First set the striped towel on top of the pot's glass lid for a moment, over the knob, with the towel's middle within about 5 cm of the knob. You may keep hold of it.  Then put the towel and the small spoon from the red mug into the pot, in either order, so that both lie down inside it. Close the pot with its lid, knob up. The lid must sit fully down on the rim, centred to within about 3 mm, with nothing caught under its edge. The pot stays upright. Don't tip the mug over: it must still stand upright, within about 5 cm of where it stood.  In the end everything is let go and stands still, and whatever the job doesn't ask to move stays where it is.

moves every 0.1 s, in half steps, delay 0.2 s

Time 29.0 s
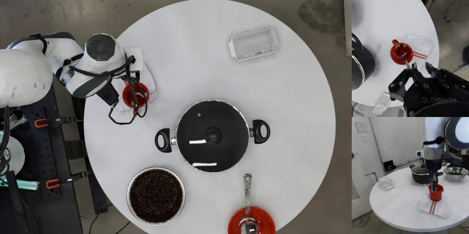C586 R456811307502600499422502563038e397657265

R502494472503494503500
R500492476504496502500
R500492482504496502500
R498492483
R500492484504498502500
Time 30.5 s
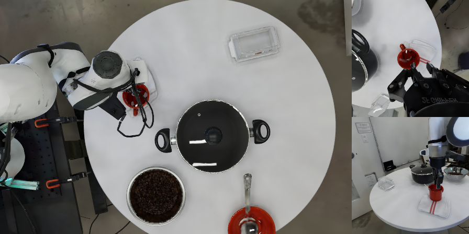C586 R457811299499600500418499557038e398656261

hold
hold
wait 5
R501526502
R501546502
R500550500
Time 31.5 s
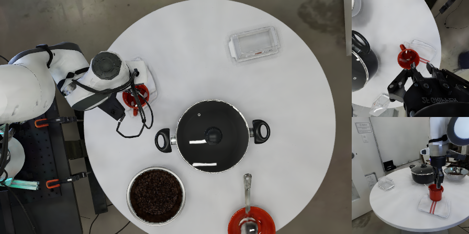C586 R457811299500600501418499557038e398656261

R502558499
R504556499
R508552501
R510546502
R514540504
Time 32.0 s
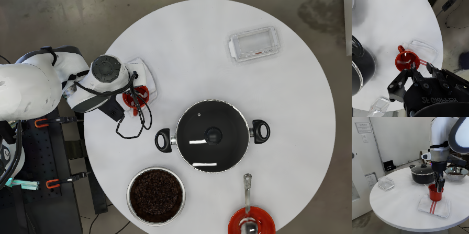C586 R455818298499600501418499557038e402659263

R514536504
R515534503
R515532503
R514532501
R514526501
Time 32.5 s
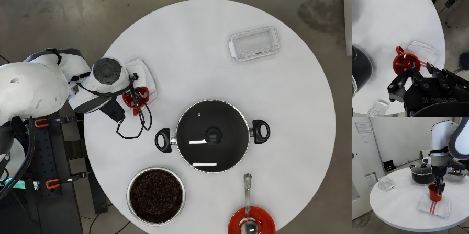C586 R455822298499600502418498557038e405662265

R514522501
R514516501
R514514501
R514512501
R513512500
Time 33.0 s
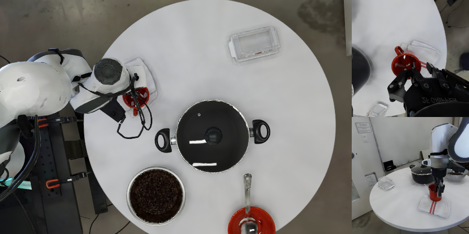C586 R455824299499600502418498557038e407664265

R511512498
R509510498
R504506499
hold
hold
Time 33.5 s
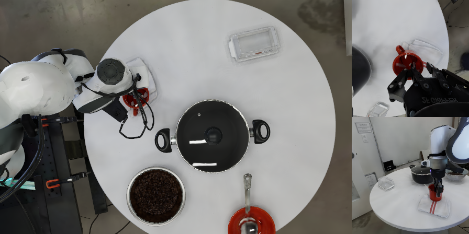C586 R457826298499600501418499557038e408665266

R497496503
R496496501
R496496501
R497496500
R497496500
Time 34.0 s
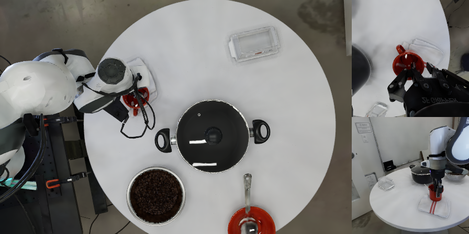C586 R457826299499600501418499557038e408665266

R499496498
R499496498
R499496498
R499496498500498500462
R499496498500498500462
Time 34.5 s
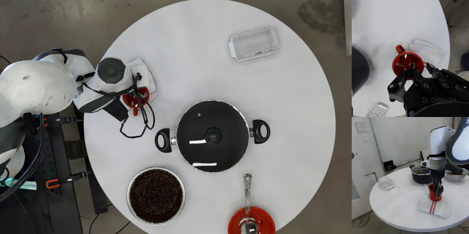C586 R457826299499600501418499557038e408665267

R499496498500498500465
R499496498500498500474
R497498497500500500483
R497498497500500500492
R493502498
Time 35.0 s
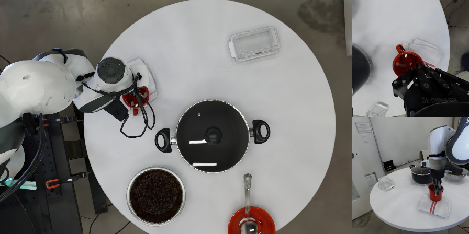C586 R458825299500600501418500557004e408665266

R493504498
R493504498
R494502500
R494502500
R494502500
R497502500
R502486490
R508470482
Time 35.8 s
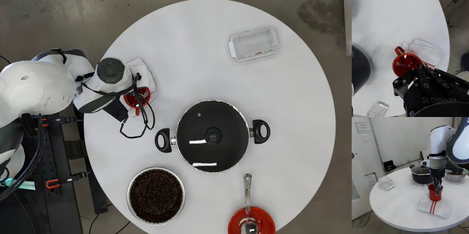C586 R457825298500600501418499557003e407664266

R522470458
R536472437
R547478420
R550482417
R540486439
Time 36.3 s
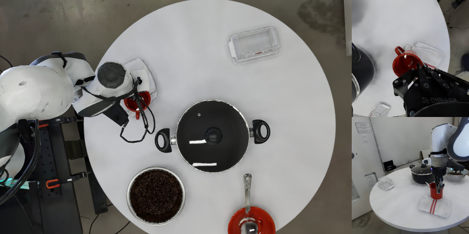C586 R459823292500600500418499557003e407663263

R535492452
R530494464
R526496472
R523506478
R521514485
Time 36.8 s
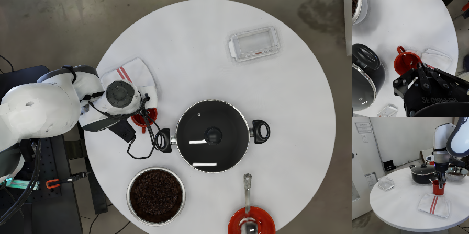C586 R464823281500600500418500558003e409663258

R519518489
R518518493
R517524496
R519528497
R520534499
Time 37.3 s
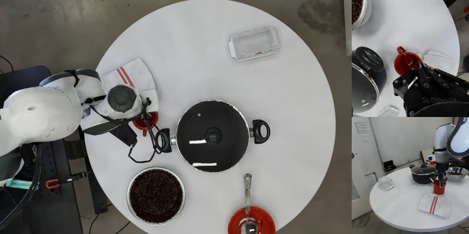C586 R464824280499600500418499558003e410663257

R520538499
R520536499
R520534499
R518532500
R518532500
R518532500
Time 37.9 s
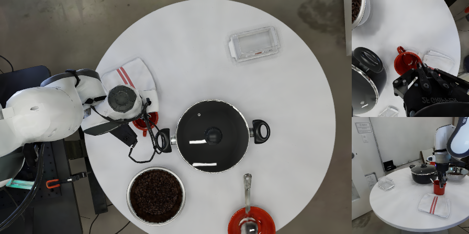C586 R464824280499600500418499557003e410664257

R518532500
R518532500
R518532500
R518532500
R518532500
R518532500
R518532500
R518532500
R514524498
R510516499
R504508499
R500500500
R500500500502498499535
R500500500502498499535
R502502499502498499532
R507498502502498499524
R513496502503498497516
R514496504503498497507
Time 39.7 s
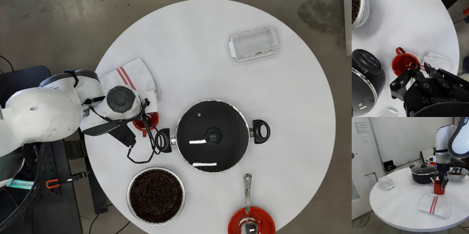C586 R463825279498600500418499557035e410664257

R513496502
R511498501
R508498501
R506498500
hold
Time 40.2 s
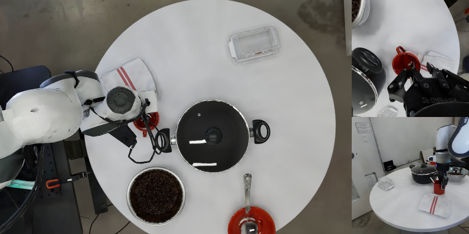C586 R464824279500600501418499557039e410663256

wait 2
R498474501
R498446501
R488420526498508501500
R474404549498514501500
R459422572497522503510
